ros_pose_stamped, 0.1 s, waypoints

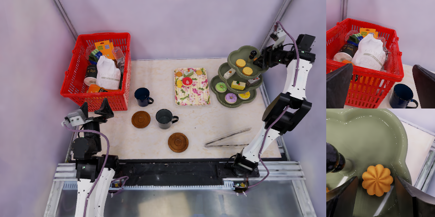R 486 -435 271, 77 42 -49, 47 -88 -3, 54. L 206 323 345, 94 15 31, 7 -97 25, 86. Camera -170 27 954, 49 3 -87, 0 -100 -4
right_pose: {position: {x: 0.4859, y: -0.4348, z: 0.2707}, orientation: {x: -0.838, y: -0.202, z: -0.489, w: 0.133}}
right_gripper: {position: 0.0540}
left_pose: {position: {x: 0.2060, y: 0.3234, z: 0.3453}, orientation: {x: 0.573, y: 0.123, z: 0.809, w: 0.041}}
left_gripper: {position: 0.0862}

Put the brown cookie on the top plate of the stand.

right_pose: {position: {x: 0.4659, y: -0.4347, z: 0.3107}, orientation: {x: -0.837, y: -0.199, z: -0.491, w: 0.132}}
right_gripper: {position: 0.0535}
left_pose: {position: {x: 0.2060, y: 0.3235, z: 0.3455}, orientation: {x: 0.573, y: 0.123, z: 0.809, w: 0.041}}
